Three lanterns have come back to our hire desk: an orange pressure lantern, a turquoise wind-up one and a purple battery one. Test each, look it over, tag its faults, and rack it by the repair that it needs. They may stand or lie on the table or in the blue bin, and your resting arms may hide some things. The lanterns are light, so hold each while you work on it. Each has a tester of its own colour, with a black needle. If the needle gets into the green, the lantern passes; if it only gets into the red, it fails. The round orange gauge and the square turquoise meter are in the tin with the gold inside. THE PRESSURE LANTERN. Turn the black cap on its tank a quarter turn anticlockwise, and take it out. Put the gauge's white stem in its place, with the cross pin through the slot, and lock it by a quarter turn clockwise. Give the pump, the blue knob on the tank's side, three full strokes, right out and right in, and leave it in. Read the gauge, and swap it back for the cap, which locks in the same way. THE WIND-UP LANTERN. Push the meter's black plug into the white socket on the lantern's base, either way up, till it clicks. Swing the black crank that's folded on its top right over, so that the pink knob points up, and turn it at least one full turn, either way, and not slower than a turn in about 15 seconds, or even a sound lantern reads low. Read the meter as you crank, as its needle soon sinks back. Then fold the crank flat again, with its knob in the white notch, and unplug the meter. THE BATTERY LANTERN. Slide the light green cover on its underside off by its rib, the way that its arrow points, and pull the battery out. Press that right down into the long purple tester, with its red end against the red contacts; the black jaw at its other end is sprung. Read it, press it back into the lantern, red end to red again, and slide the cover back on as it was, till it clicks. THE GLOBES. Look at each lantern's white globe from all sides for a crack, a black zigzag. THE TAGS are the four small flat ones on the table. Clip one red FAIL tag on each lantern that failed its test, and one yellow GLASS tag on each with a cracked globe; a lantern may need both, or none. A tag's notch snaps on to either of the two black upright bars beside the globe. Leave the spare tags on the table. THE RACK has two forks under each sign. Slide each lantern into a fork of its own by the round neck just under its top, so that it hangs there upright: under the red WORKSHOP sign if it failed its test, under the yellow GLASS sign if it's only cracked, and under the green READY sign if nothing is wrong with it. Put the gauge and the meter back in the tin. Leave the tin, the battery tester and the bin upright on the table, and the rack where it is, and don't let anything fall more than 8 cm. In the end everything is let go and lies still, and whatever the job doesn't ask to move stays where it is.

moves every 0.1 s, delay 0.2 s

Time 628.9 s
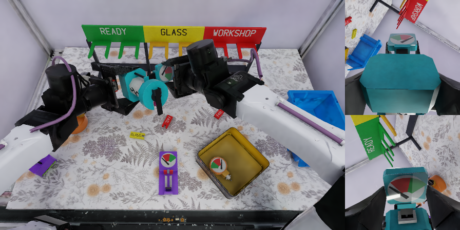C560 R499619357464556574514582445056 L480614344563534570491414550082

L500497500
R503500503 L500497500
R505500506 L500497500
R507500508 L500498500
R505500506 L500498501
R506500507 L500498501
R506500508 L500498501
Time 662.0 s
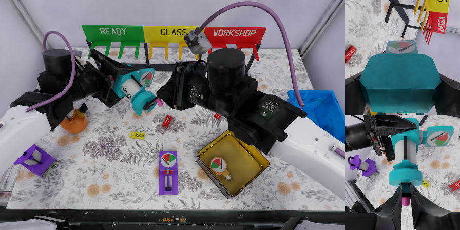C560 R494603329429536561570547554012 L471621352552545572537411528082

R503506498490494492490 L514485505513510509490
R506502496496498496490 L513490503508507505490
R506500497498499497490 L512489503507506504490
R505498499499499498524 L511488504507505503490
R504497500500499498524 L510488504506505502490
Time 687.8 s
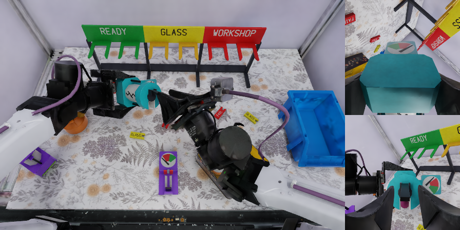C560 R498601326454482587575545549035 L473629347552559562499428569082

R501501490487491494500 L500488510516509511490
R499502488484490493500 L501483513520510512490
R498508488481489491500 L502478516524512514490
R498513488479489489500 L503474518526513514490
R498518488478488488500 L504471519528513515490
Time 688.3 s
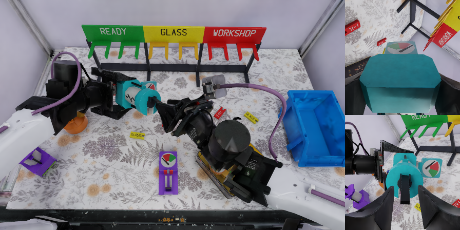C560 R497606323444499583575543551035 L472629347551558563512422562082

R498521487478488488500 L505468520529513515490
R498521488478489488500 L506468520528513514490
R497519489480490489500 L507469518526512513490
R496518492482492491500 L507471517523510511490
R499514494486495494500 L506476515518507508490
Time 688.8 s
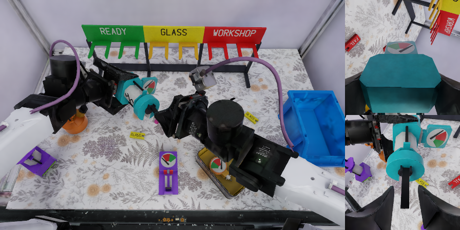C560 R495611319435525572574543552035 L473625349553551568531414540082

R500510495489497495500 L505479515516506506490
R500505497490497496500 L506479514516506506490
R499501499491497497500 L507477514516507506490
R499501500490497497500 L507476514517507506490
R500502500491498497500 L508476514516506506490
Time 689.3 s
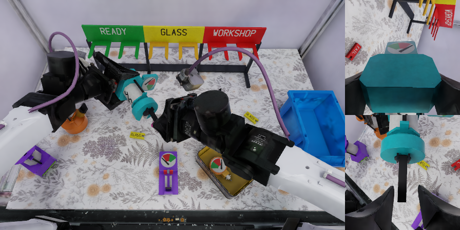C560 R494618316433542561574543552035 L473623350554547570541413527082

R500500500493499498500 L507478514514505505490
R501497500495500499500 L507480513512503503490
R502494502497501501500 L507481513510503502490
R502491503 L507483512509502501490
R502490504 L507483512508502501490
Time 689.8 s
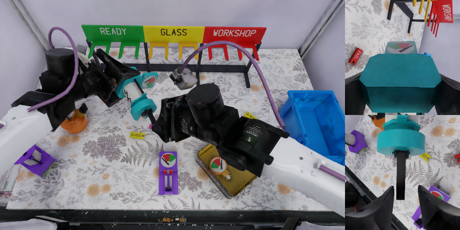C560 R493621315433550555574543552035 L473621351555544571546413518082

R502490504 L507483512508502501490
R502491504 L506485511508501501490
R501494503 L505492508505501500490
R501497501 L502501504
L500505502
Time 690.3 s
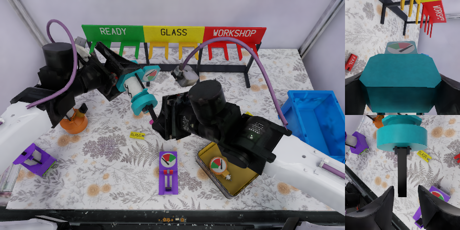C560 R493619316433549555574545550035 L475616353556539573547412511082

L499504501
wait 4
R500499500500500500500
R500499499498499500500
R500500499498499500471
R500501499498499500471
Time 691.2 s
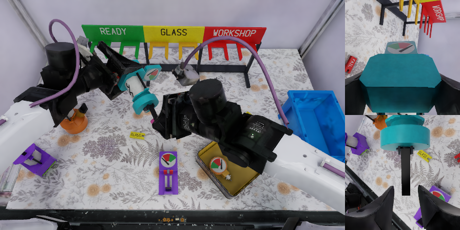C560 R493619316433549555574545550035 L475617354557539573547412510082

R500503499499500499480
R499504499
R499504499
R500504499
R499503501505504503490 L497505499494496496490
R499502503511508508490 L495509498488492492490
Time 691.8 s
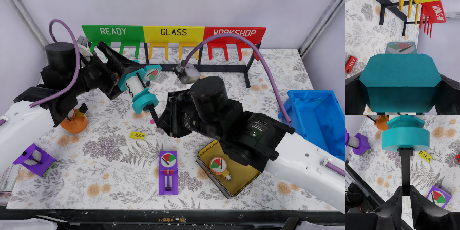C560 R493618316432549555574546549011 L475617354557539573547412510082

R498502505517511512490 L493514496482489488490
R498499506520514514490 L493517494477487484490
R497498508521515515490 L493519492474486482490
R495498510521515515490 L495521489473485480490
R495498511521515516490 L496522488473485480490
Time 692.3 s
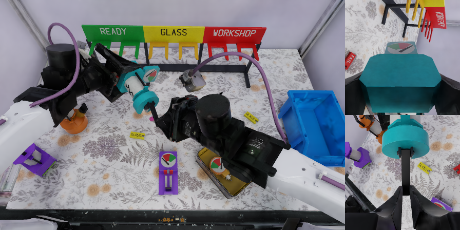C560 R493618318433534567573546550011 L474619354553543573541412523082

R495498512521515516490 L498521486473484480490
R493498514522515516490 L499519485473485480490
R493497514523515516490 L500518483473485480490
R494496512523515515490 L503517480474487480490
R495496511523514514490 L505516477474488480490
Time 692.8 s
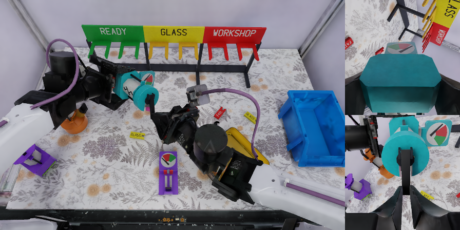C560 R490617323443504582573548548011 L471625352548553570518416552082

R498496504518510509490 L507511479480492484490
R501495499512505505490 L510506479485497487490
R502496495507502502490 L516501477488502488490
R501499493504500500490 L517500477491504490490
R500503493502499499525 L516502477492505492490
